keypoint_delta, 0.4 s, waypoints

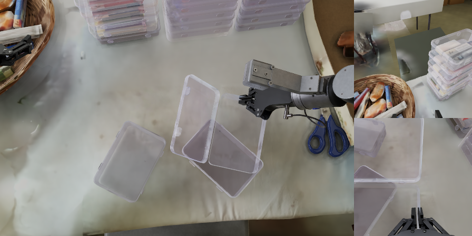R 148 808 232, -60 79 14, 21 -1 98, 2. L -322 669 316, 21 59 78, 96 1 -26, 70. Camera 889, 0 97 23, 100 0 0

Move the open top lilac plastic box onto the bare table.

R551502473527501574541501557
